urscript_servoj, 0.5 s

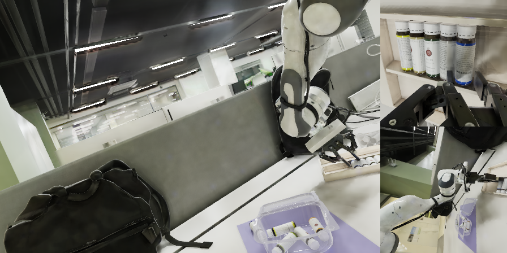R joints 13 56 -33 -94 6 132 38, 579 -252 30, -28 -34 -90, 75 51 -42, 29. Camera 51 592 415, 88 -47 -6, -46 -81 -37
servoj([0.2187, 0.9730, -0.5701, -1.6490, 0.1099, 2.3068, 0.6605])
rq_move(168)

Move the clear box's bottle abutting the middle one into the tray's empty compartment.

servoj([0.3001, 0.8363, -0.5942, -1.7335, 0.1260, 2.2471, 0.7196])
rq_move(167)
